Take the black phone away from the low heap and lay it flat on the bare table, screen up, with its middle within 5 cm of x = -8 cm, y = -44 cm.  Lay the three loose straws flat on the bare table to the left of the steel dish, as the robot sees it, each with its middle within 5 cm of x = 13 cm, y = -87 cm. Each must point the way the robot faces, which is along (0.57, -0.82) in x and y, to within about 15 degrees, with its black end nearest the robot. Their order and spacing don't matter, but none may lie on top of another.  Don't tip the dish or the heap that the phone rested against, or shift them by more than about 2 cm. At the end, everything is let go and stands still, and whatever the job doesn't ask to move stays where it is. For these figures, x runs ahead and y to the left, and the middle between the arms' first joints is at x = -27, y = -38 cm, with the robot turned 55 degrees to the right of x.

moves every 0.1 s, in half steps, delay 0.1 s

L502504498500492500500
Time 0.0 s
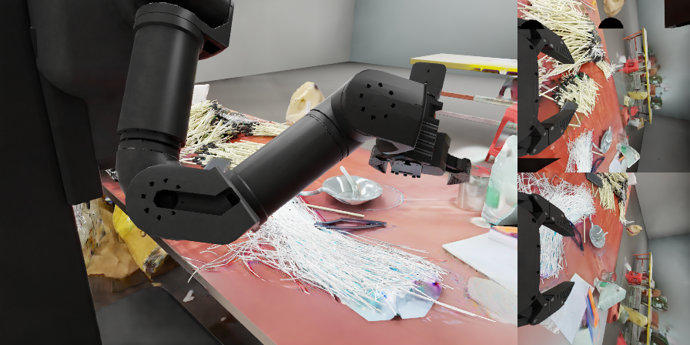C523 R577572424533557575591502458108e474553355 L433572591578556527532501405108e358560497

L504506494500482500500
L511510485500470500500
L513512483500462500500
L519512477500460498500
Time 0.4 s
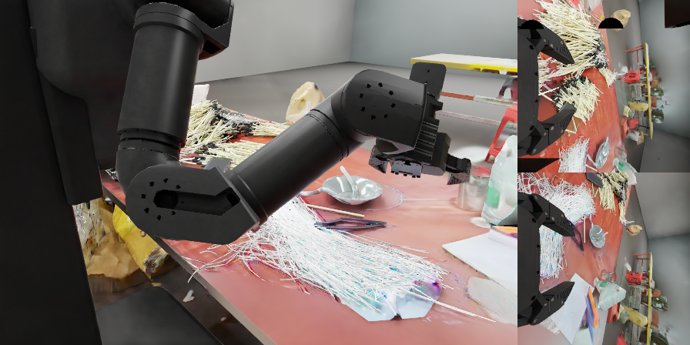C523 R577572424533557575591502458108e474553355 L433574591572557540548501412108e362562490

L521512477500458498500e542514430
L527514472498458498500e544510433
L522520469498458500500
L530524462496458500500
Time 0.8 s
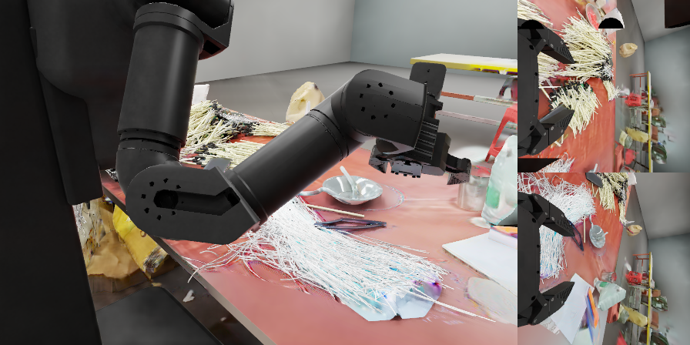C523 R577572424533557575591502458108e474553355 L436578587555557561574501432108e370565477

L526532459494458504500
L533546446488456505500
L542558436484454507500
L557580413476458507500
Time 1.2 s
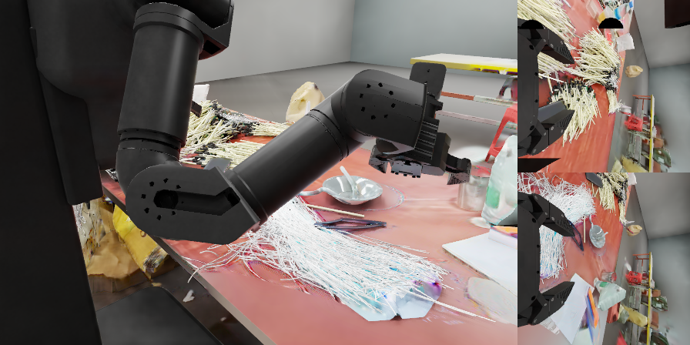C523 R577572424533557575591502458108e474553355 L441583581535560572590501456108e370564472

L572596394468466510500
L578602388464474510500
L580594395466482506500
L560566427476490501500e525510515
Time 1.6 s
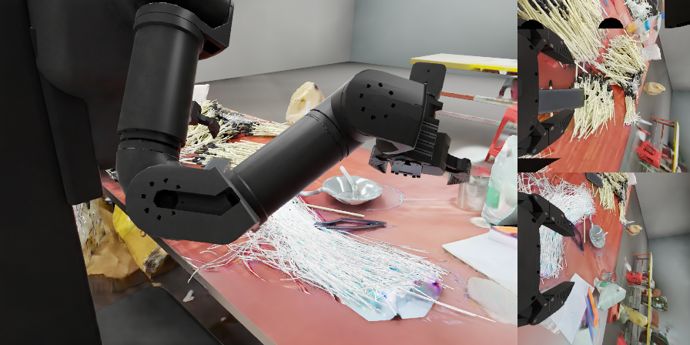C523 R577572424533557575591502458108e474553355 L452600563514575565598500479108e375566472

L539544452484494501500e515506515
L519522479494498502500
L510508491
hold
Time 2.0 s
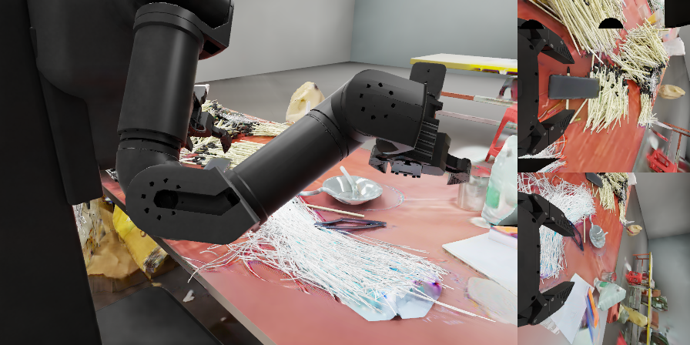C523 R577572424533557575591502458108e474553355 L459608554511581558598499482108e378567474

hold
hold
L505518510494502500500
L507538518490504501500
L508558532488504503500e499508560
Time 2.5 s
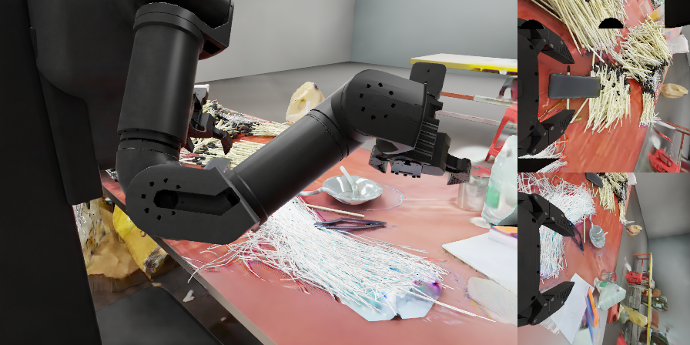C523 R577572424533557575591502458108e474553355 L460612555512583555598499481108e379568477

L508572534486506505500e498506576
L504560532490504505500
L505542520494502502500
L505528512e488498539
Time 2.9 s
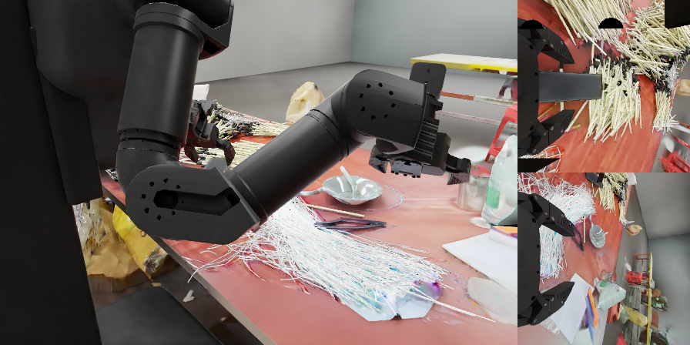C523 R577572424533557575591502458108e474553355 L461623560512587549598499478108e379569486

L502522508e480494541
L500514502
L502506498
hold
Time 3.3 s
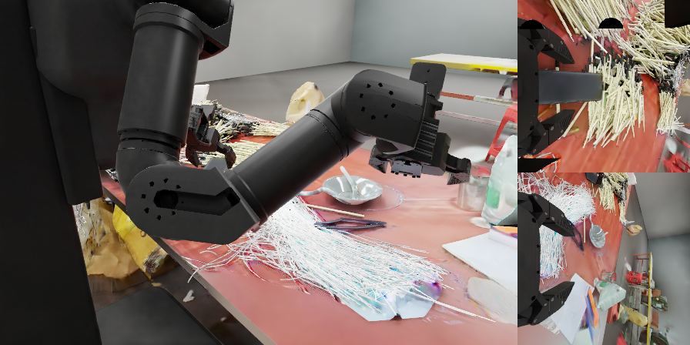C523 R577572424533557575591502458108e474553355 L461626562511587548598500478108e377568491

hold
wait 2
L500500500498500500460
L500500500498500500460
L498500502500500500460
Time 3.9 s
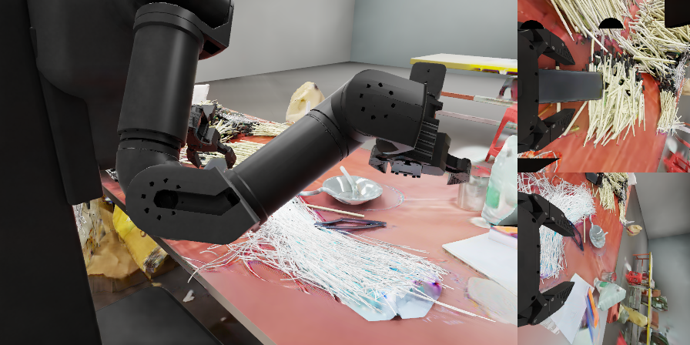C523 R577572424533557575591502458108e474553355 L462626562512587547597499478097e377568492

L498500500500500500460
L500500500500500500460
L500500498500500500460
L500500498500500500460
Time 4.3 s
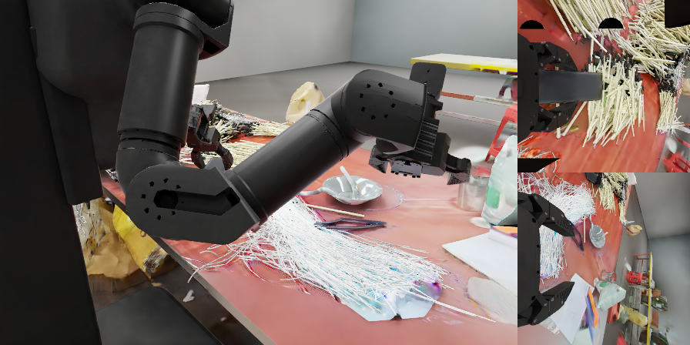C523 R577572424533557575591502458108e474553355 L462626562512587548597499478080e377568492

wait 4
L500484500
L500468500
L499442484500508498490
L496426468500514498490e465490518
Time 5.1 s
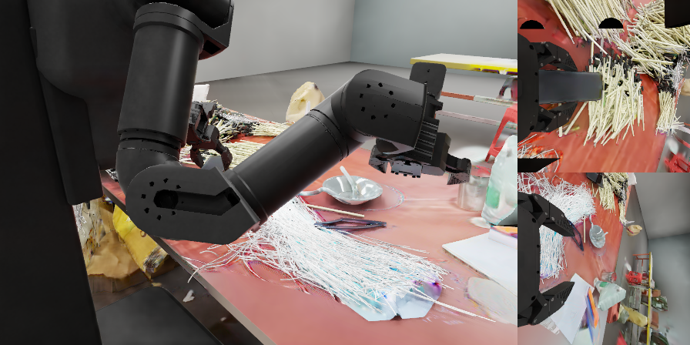C523 R577572424533557575591502458108e474553355 L461623560512588547597500477080e375568492

L484444429500530500490e431476512
L476470393500544500490
L471494367496550502490
L469500368496550502490
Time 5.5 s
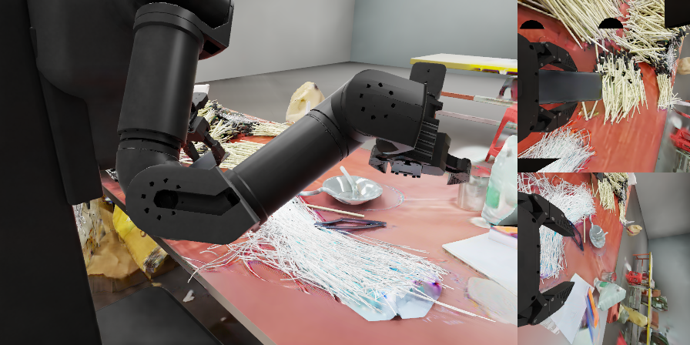C523 R577572424533557575591502458108e474553355 L458614544522588542589499455080e363563493

L469502368496550502490
L468502366496550502490
L469504368496550504490e440450503
L468508366496550504490e450454509
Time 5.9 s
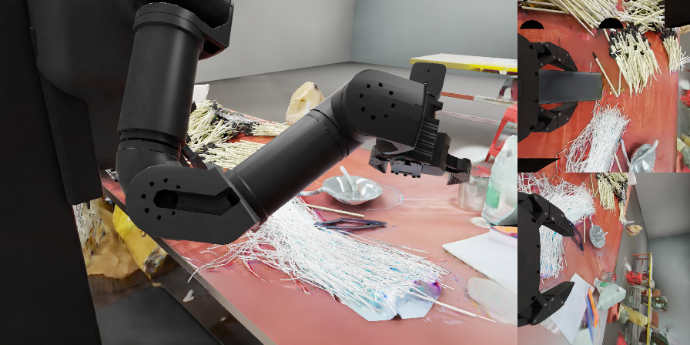C523 R577572424533557575591502458108e474553355 L452615519533589531568500427080e347553493

L476530385494542504490
L479554403492534506490
L487556447494518506490
L495548476496508506490
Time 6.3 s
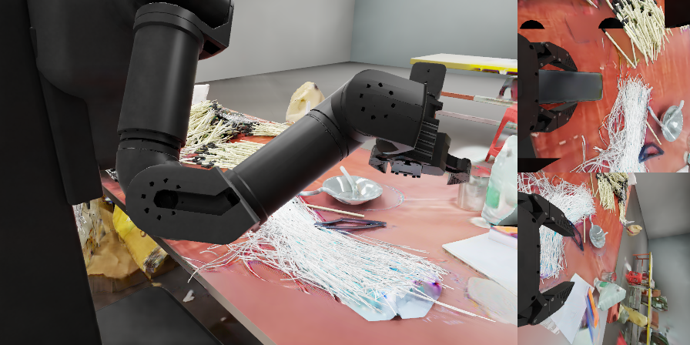C523 R577572424533557575591502458108e474553355 L447622498536591518546499411080e341547496

L504534500
L504526500498500502490
L504512500
L504504500
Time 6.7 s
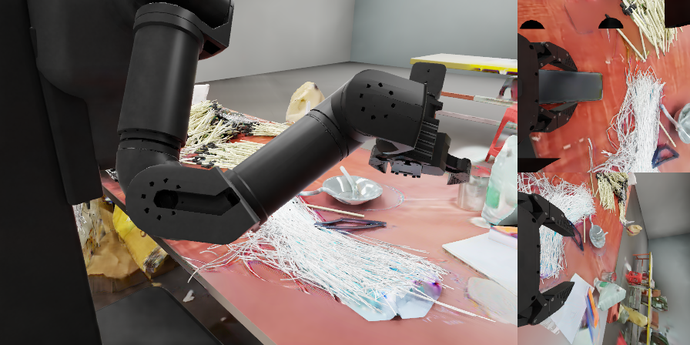C523 R577572424533557575591502458108e474553355 L446629496534593516544500410080e343549496

L504500500
L504498502
L504498502
L504498502
L504498502
hold
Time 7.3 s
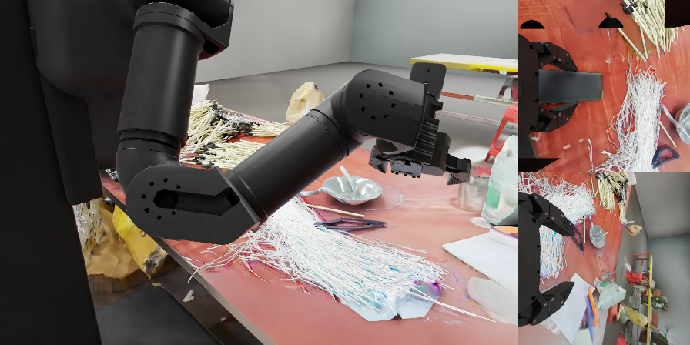C523 R577572424533557575591502458108e474553355 L446629496534593516544499410080e343549496

hold
hold
hold
L500500500500500500518
L500500500500500500518
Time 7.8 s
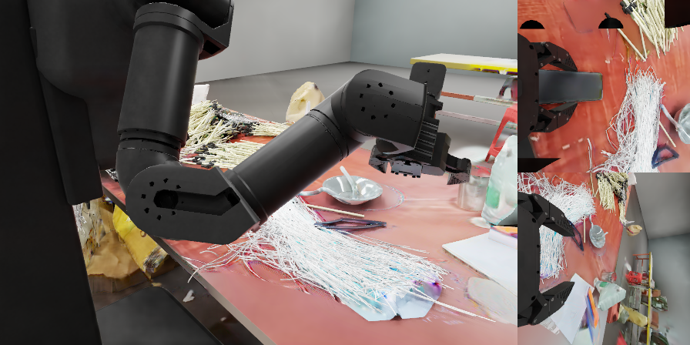C523 R577572424533557575591502458108e474553355 L446629496534593516544499410081e343549496

L500500500500500500517
L500500500500500500509
hold
hold
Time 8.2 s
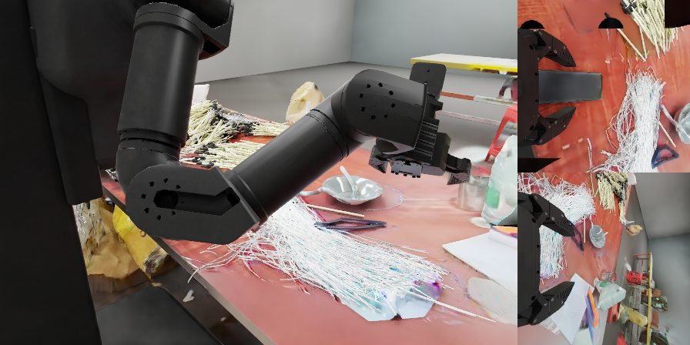C523 R577572424533557575591502458108e474553355 L446629496534593516544499410098e343549496

hold
L500484504500502498488
L500468506502504496488
L503446522504510494490
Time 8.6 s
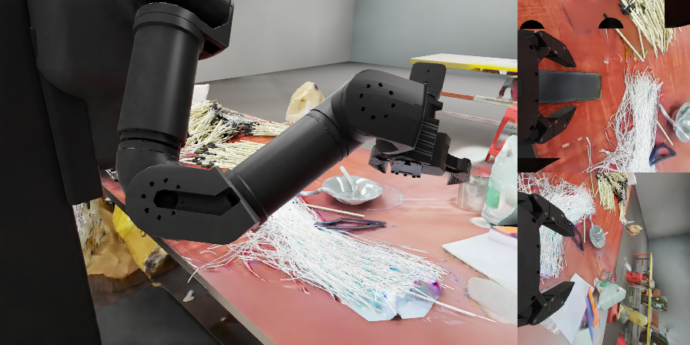C523 R577572424533557575591502458108e474553355 L447627497536592516544499410094e343548498

L504430534504514492495
L516434577507524488500
L520448601507532486500
L523470629509534485500
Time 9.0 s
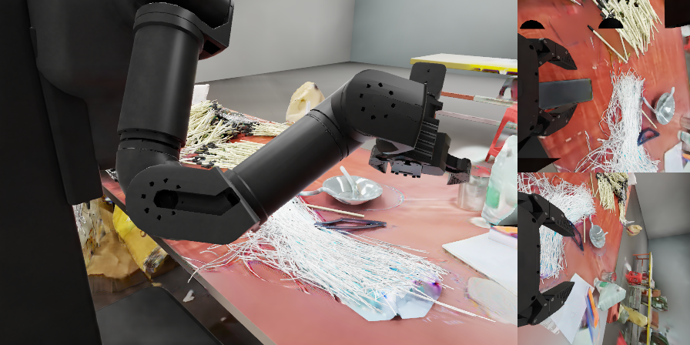C523 R577572424533557575591502458108e474553355 L450614506544589511530497405086e340541510

L523488629507536486500
L517502631507536488500
L517504629505536488500e516440563
L515504621503534490500e521462549
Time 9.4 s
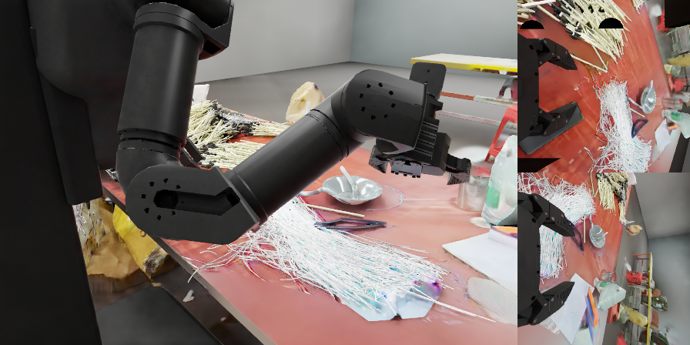C523 R577572424533557575591502458108e474553355 L457611532558581497498498400086e342524532

L514502615501530490500
L513502593502522492500
L506506570502514496500
L502504532500506498500
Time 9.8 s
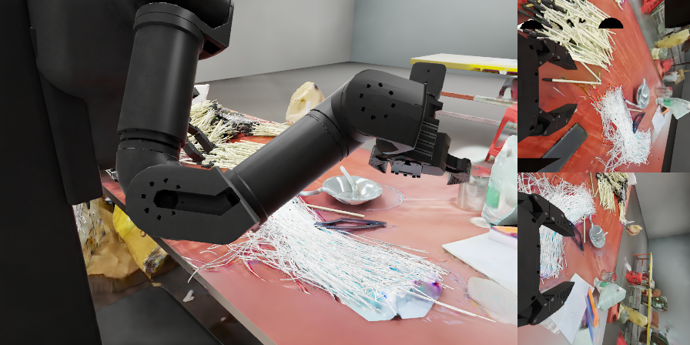C523 R577572424533557575591502458108e474553355 L459610549561578487482499402086e346520539

L499502516
hold
hold
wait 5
L508518500500502500460
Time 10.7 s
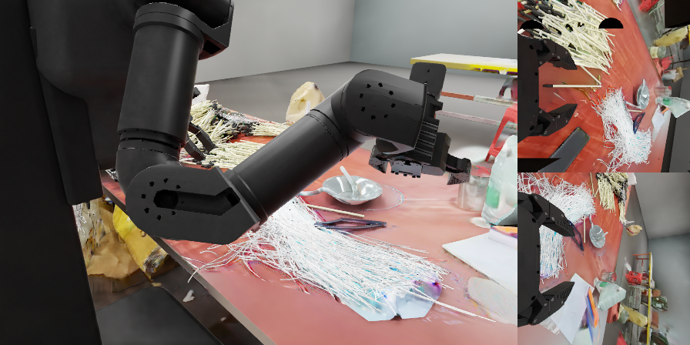C523 R577572424533557575591502458108e474553355 L460611552562578487480499402086e347521540

L516534497500502500460
L522548497500500500460
L524556499500500500462
L518546499500500500474
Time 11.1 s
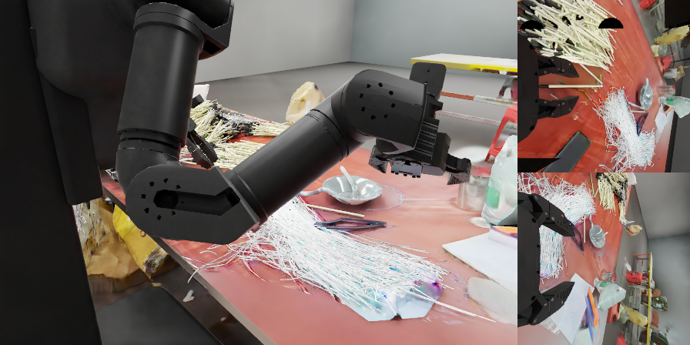C523 R577572424533557575591502458108e474553355 L462618551561578486479499402044e350528538

L512530499500498500484
L506520502500500498494
L504520500
L502514500
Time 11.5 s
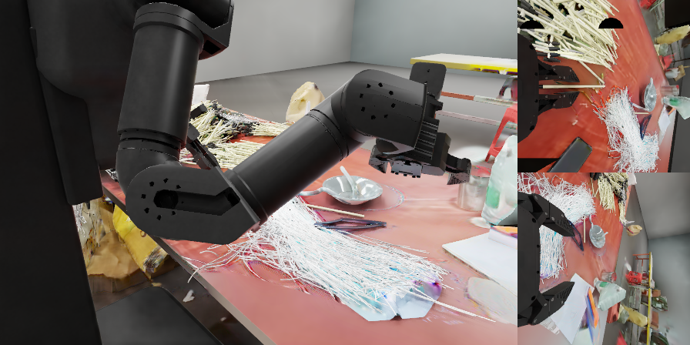C523 R577572424533557575591502458108e474553355 L464624551562578486479499402024e353534536

L502504500
hold
hold
L500500500500498500477
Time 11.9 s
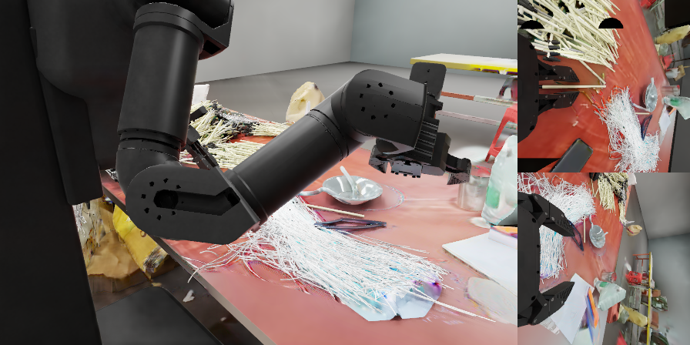C523 R577572424533557575591502458108e474553355 L464625551562577486479499402023e353535536

L500502500500498500477
L500502498500500502484
hold
hold
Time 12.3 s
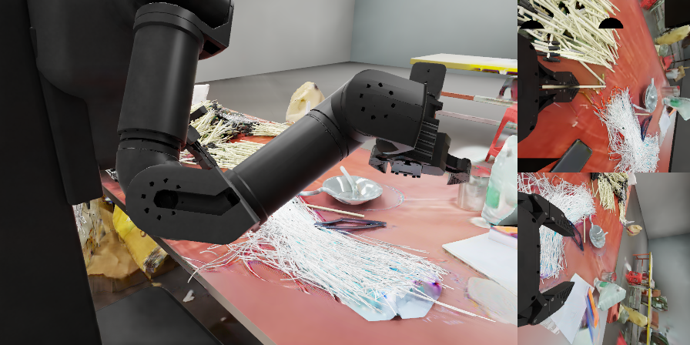C523 R577572424533557575591502458108e474553355 L465625551562577487480499402004e353535536

hold
hold
L504482500500498500496
L508464500500496500496
L532430502502490498496
